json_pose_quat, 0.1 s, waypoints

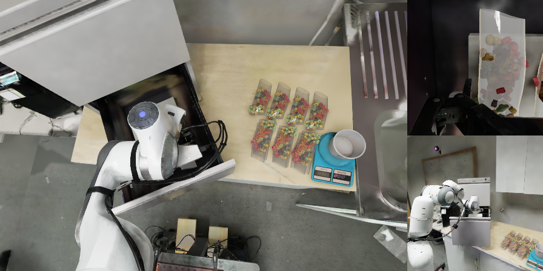R 595 -22 168, 0 0 -100, -39 92 0, 82. Camera 438 -208 952, 24 12 -96, 3 -99 -11
{"arm": {"position": [0.595, -0.022, 0.168], "rotation": [0.001, 0.200, -0.980, 0.000], "gripper": 0.082}}

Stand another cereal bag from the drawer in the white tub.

{"arm": {"position": [0.596, -0.021, 0.146], "rotation": [0.002, 0.194, -0.981, -0.001], "gripper": 0.081}}
